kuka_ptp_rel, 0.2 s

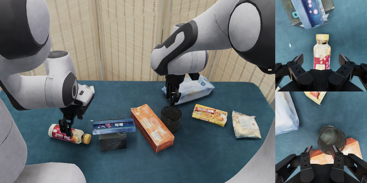R joints 12 11 1 -131 3 141 47, 510 -120 135, -3 4 -100, -99 -16 2, 45. L joints 9 -1 -7 -158 -3 156 64, 391 264 91, 0 -2 -100, -97 24 0, 85. Camera -186 32 774, 76 -1 -65, 0 -100 3

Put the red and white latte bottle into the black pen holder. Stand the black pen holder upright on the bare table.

R: PTP_REL {A1 0.10, A2 0.62, A3 -0.02, A4 -0.16, A5 -0.51, A6 0.91, A7 0.40}
R: GRIP(45.4)
L: PTP_REL {A1 0.00, A2 0.70, A3 0.05, A4 0.07, A5 0.29, A6 0.59, A7 -0.11}
